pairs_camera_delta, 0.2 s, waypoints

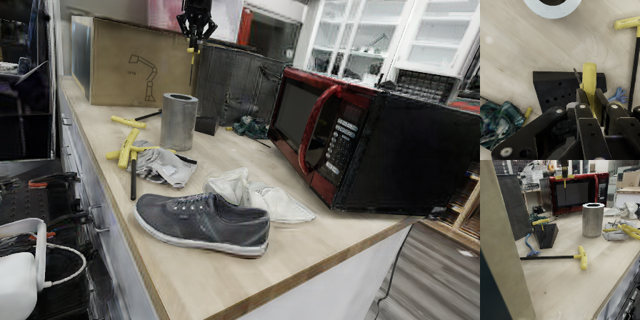R -148 -359 848, -21 90 39, -94 -29 16, 13. Camera 303, 18 -91 -37

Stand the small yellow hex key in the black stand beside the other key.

position x=+2 y=-7 z=+44 rotation rx=+0.0 ry=-2.5 rz=-0.6 grip=-12
